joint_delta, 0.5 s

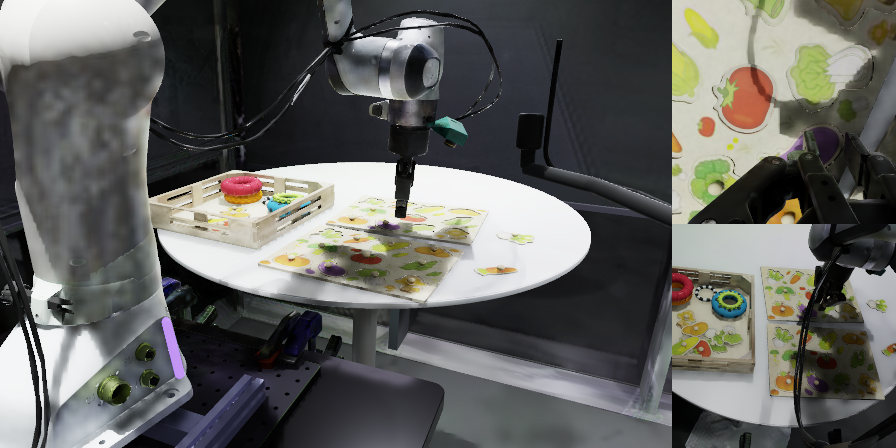R joints -26 40 16 -103 -12 139 -109, 632 -118 45, -2 5 -100, -96 -26 0, 26. Camera -346 -408 371, 86 38 -33, 40 -92 0

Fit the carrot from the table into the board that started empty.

R441443490425511517494499
